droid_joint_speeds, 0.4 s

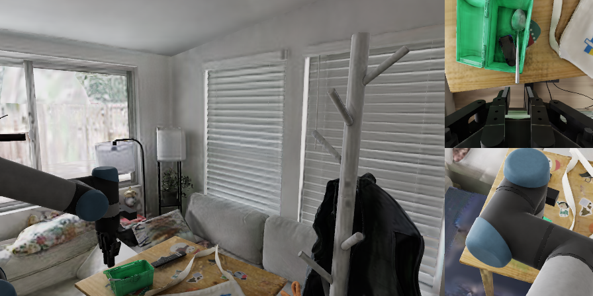R joints -181 -106 136 -119 -90 -1, 322 131 143, 0 0 -100, 1 -100 0, 22. Camera -35 -736 632, 70 70 -14, 71 -71 1

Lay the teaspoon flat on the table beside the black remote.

[0.00, 0.21, 0.16, -0.38, 0.00, 0.00, 0.74]
